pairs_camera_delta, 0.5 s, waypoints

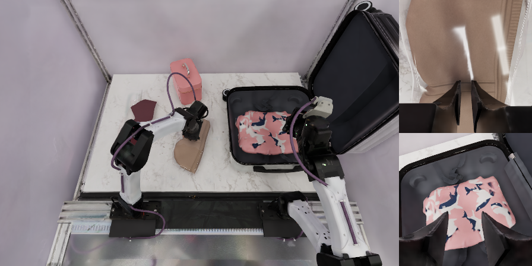R 347 -48 793, 20 -66 73, 96 26 -2, 46. L -29 25 1044, 13 17 98, 95 25 -17, 13. Camera 960, -2 -50 -87

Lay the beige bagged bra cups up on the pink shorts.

R: position x=-69 y=-21 z=+18 rotation rx=-9.4 ry=-27.5 rz=-2.3 grip=-20 | L: position x=-2 y=-40 z=-67 rotation rx=-3.7 ry=+13.9 rz=-10.9 grip=-13
